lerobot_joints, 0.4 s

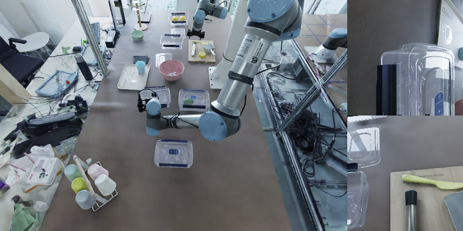R joints 16 -75 130 -132 92 172, 247 -353 140, 2 -51 -86, -99 10 -8, 88. L joints -51 -112 -59 -191 -134 -97, 531 336 81, 11 -71 -69, 11 -68 72, 32. Camera 368 1123 1015, 3 -59 -81, -100 -4 0
{"right_j1.pos": 15.9, "right_j2.pos": -74.6, "right_j3.pos": 130.1, "right_j4.pos": -131.9, "right_j5.pos": 92.3, "right_j6.pos": 172.2, "right_grip.pos": 100, "left_j1.pos": -51.5, "left_j2.pos": -112.2, "left_j3.pos": -59.3, "left_j4.pos": -191.0, "left_j5.pos": -133.9, "left_j6.pos": -97.4, "left_grip.pos": 37}

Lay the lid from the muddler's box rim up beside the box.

{"right_j1.pos": 15.9, "right_j2.pos": -74.6, "right_j3.pos": 130.1, "right_j4.pos": -131.9, "right_j5.pos": 92.3, "right_j6.pos": 172.2, "right_grip.pos": 100, "left_j1.pos": -51.4, "left_j2.pos": -112.2, "left_j3.pos": -59.7, "left_j4.pos": -190.6, "left_j5.pos": -133.8, "left_j6.pos": -97.4, "left_grip.pos": 0}
